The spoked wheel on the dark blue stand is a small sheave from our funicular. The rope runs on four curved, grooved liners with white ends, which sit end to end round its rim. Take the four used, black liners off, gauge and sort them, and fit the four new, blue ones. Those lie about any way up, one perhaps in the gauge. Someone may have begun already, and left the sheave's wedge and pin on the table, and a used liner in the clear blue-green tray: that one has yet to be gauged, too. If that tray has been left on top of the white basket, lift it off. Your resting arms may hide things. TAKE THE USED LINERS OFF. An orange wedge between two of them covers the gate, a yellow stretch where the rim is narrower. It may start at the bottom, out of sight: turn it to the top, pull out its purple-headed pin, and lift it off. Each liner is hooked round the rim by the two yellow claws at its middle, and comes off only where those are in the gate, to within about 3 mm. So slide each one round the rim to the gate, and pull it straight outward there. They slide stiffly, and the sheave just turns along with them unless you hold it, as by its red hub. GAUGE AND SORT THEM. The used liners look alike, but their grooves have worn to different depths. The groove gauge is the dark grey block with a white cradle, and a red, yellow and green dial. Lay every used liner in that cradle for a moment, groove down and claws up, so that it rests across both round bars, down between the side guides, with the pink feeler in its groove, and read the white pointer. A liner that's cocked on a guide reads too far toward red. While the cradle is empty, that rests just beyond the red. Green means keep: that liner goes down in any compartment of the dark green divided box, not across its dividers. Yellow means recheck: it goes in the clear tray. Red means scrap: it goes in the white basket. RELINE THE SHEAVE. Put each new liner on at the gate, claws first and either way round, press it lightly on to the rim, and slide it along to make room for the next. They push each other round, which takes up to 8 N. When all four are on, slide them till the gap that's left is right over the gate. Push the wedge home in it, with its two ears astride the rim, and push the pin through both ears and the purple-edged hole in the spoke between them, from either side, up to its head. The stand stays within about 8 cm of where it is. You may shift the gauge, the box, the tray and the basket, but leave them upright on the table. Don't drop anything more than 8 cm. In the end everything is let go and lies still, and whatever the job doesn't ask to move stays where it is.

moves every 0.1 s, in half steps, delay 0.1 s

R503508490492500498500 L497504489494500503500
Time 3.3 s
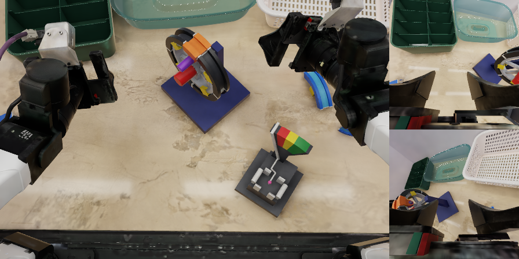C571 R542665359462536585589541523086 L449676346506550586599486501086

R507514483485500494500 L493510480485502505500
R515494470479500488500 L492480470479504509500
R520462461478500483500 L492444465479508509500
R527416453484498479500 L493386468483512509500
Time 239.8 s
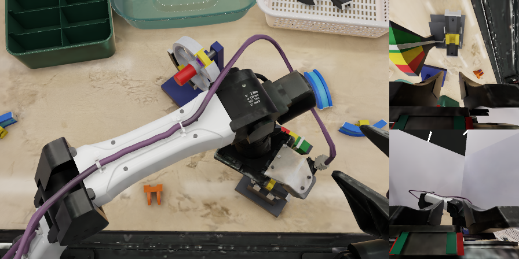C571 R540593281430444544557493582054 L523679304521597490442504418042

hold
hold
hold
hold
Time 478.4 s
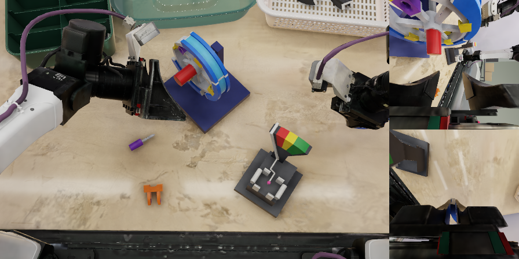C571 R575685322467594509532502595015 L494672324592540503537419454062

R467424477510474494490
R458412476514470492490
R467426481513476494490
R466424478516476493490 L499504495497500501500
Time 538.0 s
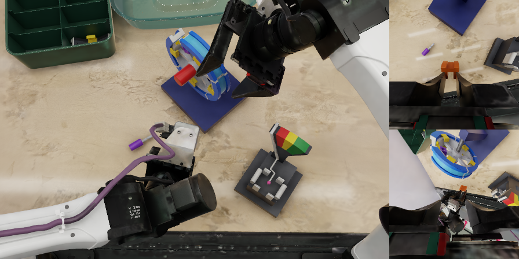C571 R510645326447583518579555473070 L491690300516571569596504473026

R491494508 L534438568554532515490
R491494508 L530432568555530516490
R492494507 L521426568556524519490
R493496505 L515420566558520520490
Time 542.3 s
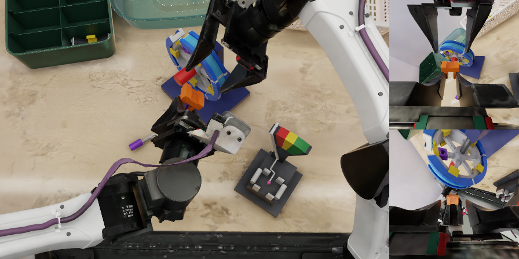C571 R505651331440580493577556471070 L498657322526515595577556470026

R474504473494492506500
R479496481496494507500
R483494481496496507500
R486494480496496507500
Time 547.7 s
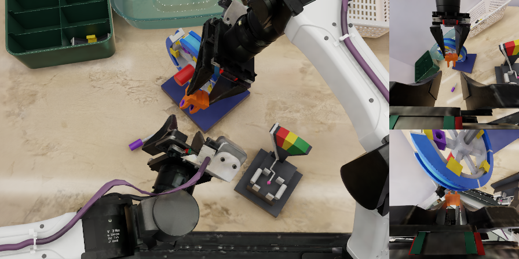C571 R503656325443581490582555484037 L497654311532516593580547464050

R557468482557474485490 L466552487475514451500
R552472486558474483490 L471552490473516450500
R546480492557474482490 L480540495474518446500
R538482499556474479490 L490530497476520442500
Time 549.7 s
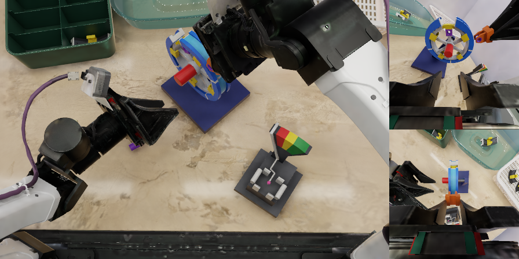C571 R511646337456577546574503567037 L488674329574505567555436445050

R502482501511502502490 L511468525508506486500
R503484502509502501490 L508468523509504489500
R502492504 L506470526509500492500
L503476527508500493500
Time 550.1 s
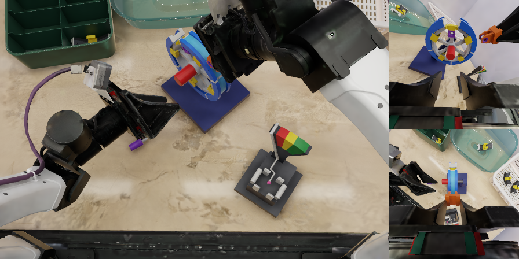C571 R512643337456574550575500566037 L489674331575504566551433446050

R500506500 L503480527506500494500
R499508497 L501480526507498495500
R498506499 L501476522507498495500
R498506499 L503474518510500494500
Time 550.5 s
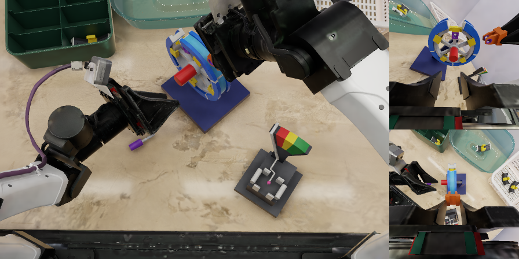C571 R512643337456574551575499566037 L489675333575505566551432447050

R498504499 L503472515510500494500
R498504499 L503472515510500494500
L503472515510500494500
L503472515510500494500
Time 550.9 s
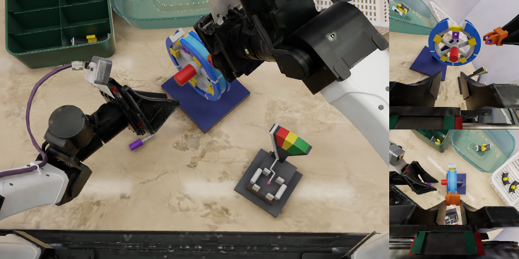C571 R512643337456574551575499566037 L489675334575505566551432447050

L502474513509500496500
L502484508506500497500
L501492503
hold
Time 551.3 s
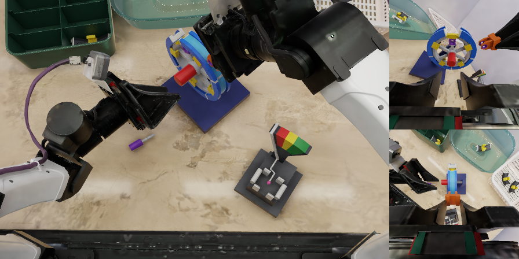C571 R512643337456574551575499566037 L490672335575501566549433445050

hold
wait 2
L502504504501498503500
L505504507502498504500
L518504517503496506500
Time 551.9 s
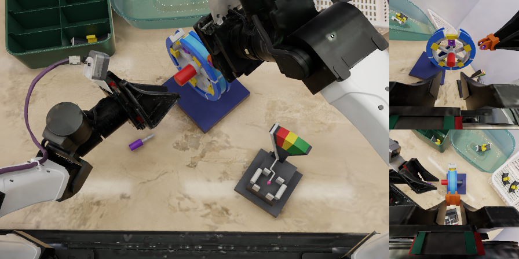C571 R512643337456574551575499566037 L490672335575500566549433444050

L529504526505496507500
L525504524505496507500
L527508520503498506500
L523512516500498507500
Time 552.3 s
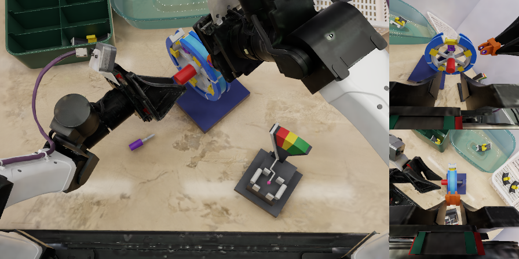C571 R512644337457574551575499566037 L493671339575499566549434443050

L526510515501498505500
L525508512
L520510509500498507500
L517510510500498507500
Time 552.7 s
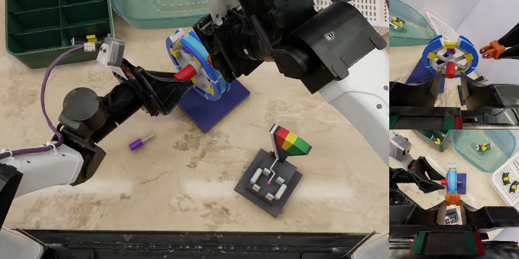C571 R512644337457575551575499566037 L496671342575499566549434443050

L517508510
L518514508499500506500
L516520505498500508500
L513520501498500508500
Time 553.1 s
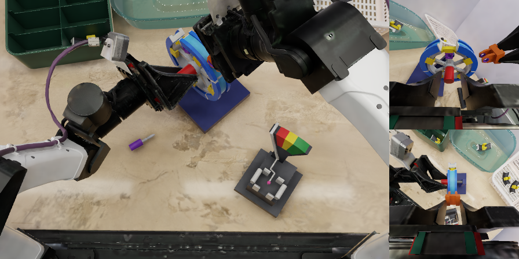C571 R512644337457575550575499566037 L498670344575498566549435442050

L512516500499500506500
L511514497499500506500
L508514498499500506500
L507514495499500506500
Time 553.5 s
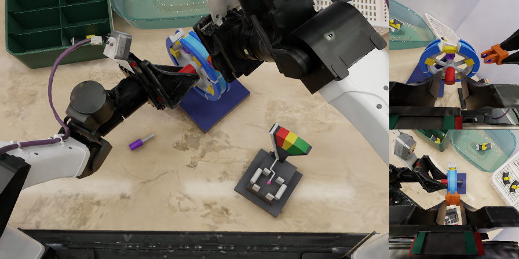C571 R512644337457575550575499566037 L499670345575498566549435442050

L507512495499498506500
L507512495499500506500
L506512497499498506500
L502510501
L499506502
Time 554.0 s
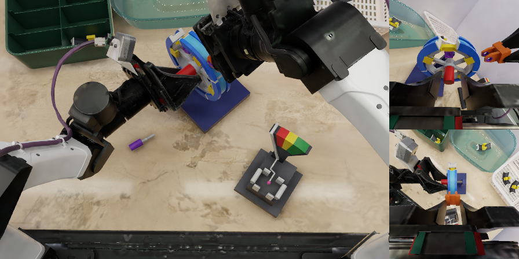C571 R512644337457575550575499566037 L500671344575499566550436442050

hold
hold
hold
hold
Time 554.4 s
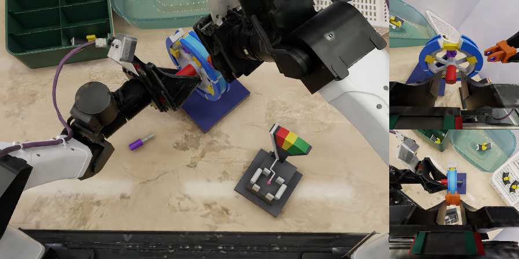C571 R512644337457575550575499566037 L499672344575501567552436443050

L501496498
hold
L500496500
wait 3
L500496500501502498460
L500496500501502498460
L500496500501502498470
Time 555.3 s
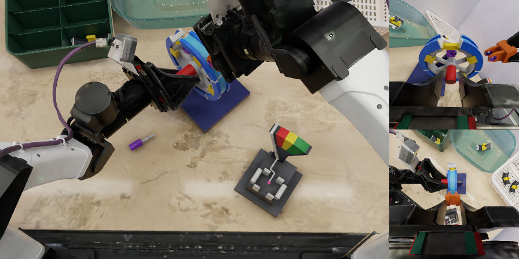C571 R512644337457575551575499566037 L499672344575501567552436443040

L500498500501500498486
L499498502501500498486
L499498502500500500486
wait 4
L499500502511500509490
L495504504520498518490
L493504508531498530490
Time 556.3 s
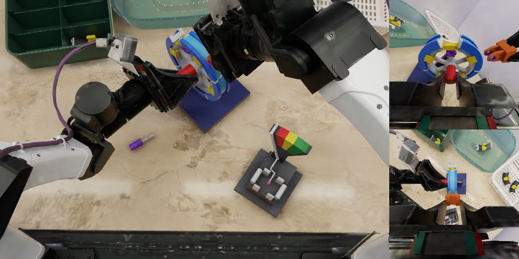C571 R512644337457575551575499566037 L500672344575501566551436443024

L490504510541496537490
L490504510564494560490
L490504510586494580490
L490500510584492579490
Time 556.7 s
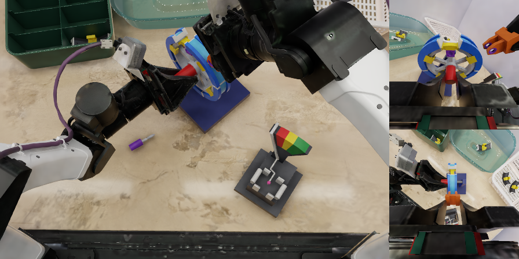C571 R512644337457575551575499566037 L499672344576500565559459431024

L489494512577490567490
R497500505501500503490 L490494510581490572490
R494500510502502504490 L490494510592490581490
R490506513 L493494505578492568490
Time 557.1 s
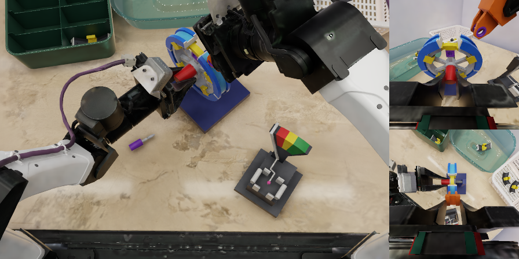C571 R512644337457575551575499566037 L499673344576501565565507424024

R489512515 L495494504559494550490
R488518516 L497494501539494532490
R488524516 L499494497529496521490
R490534513497500501490 L500496496520498514490
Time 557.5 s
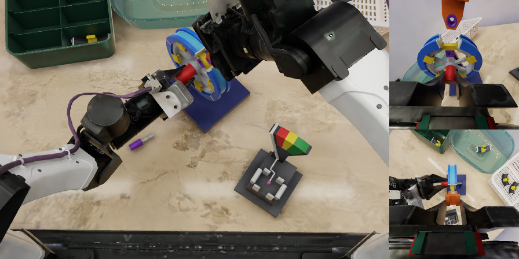C571 R511643338456573552575499566037 L499672345576502565559542431024

R492536509496500500490 L502496497514498508490
R493534508 L502498497510498503490
R494530506 L503496495508498502490
R496524507 L502496497506498501490
